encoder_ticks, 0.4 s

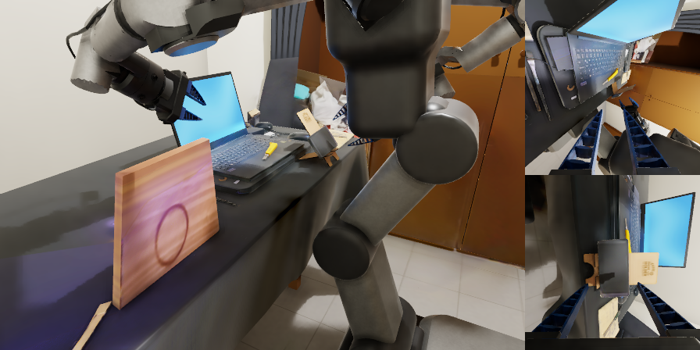R joints 75 -24 8 -135 53 -11 -115, 127 -233 107, 79 17 -59, 59 0 80, 90. L joints -55 66 -58 -72 -35 -73 -87, 378 150 216, -9 -84 -53, 8 -54 84, 35. Camera -187 821 402, 46 -80 -38, -87 -50 0
2898,1772,2142,515,2645,1919,742,90,1425,2801,1385,1233,1654,1221,1055,35

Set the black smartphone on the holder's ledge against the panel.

2904,1778,2138,513,2644,1914,740,90,1425,2801,1385,1233,1654,1221,1055,36
